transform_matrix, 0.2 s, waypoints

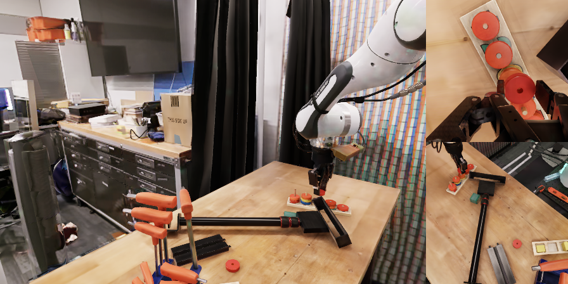R 460 -388 76, -2 -2 -100, 9 100 -2, 36. Camera 153 463 475, 68 -69 -25, -72 -70 -2
matrix: -0.996 0.088 -0.023 0.460 0.088 0.996 -0.021 -0.388 0.021 -0.023 -1.000 0.076; gripper: 0.036

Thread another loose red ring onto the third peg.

matrix: -0.997 0.082 -0.004 0.465 0.082 0.997 -0.003 -0.393 0.004 -0.003 -1.000 0.065; gripper: 0.000
